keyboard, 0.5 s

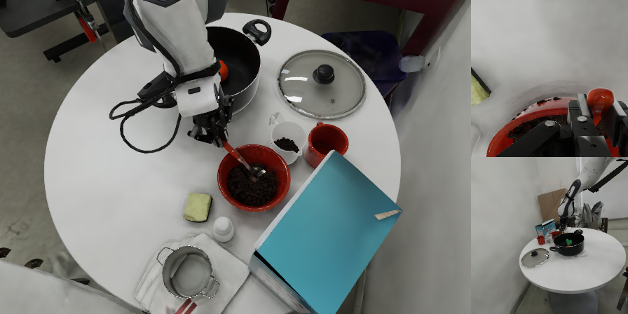R -34 588 346, 20 97 -15, 59 0 81, 16. Camera 674, 0 89 46, 100 0 0

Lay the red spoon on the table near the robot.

> a17 r42 w12 i4 j5 x16
